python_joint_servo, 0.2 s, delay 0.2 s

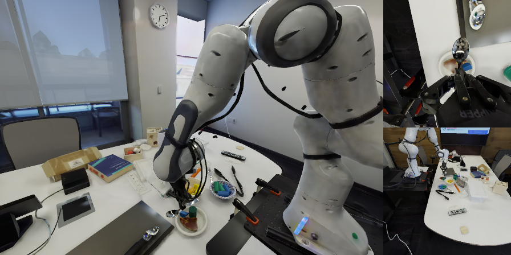R joints 63 35 -27 -134 34 149 98, 381 226 123, -16 -9 -98, 99 -5 -16, 10. Camera -1 556 657, 68 -65 -34, -68 -73 4
arm.servo_j([1.099, 0.605, -0.477, -2.330, 0.588, 2.604, 1.718])
arm.gripper.move(0.010)

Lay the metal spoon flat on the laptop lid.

arm.servo_j([1.123, 0.718, -0.461, -2.112, 0.521, 2.486, 1.763])
arm.gripper.move(0.000)
